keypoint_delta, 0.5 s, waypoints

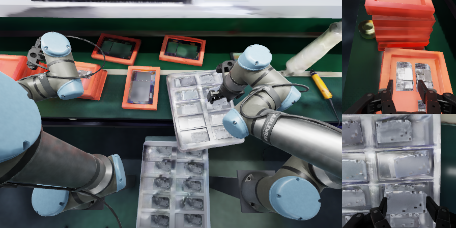R 218 676 307, -4 100 4, 99 3 13, 73. L -508 649 414, -53 83 17, 11 -13 98, 50. Camera 751, 0 94 34, 100 0 0

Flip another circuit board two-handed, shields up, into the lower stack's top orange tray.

R479497512498495505477503500 L484464486579527515583538492
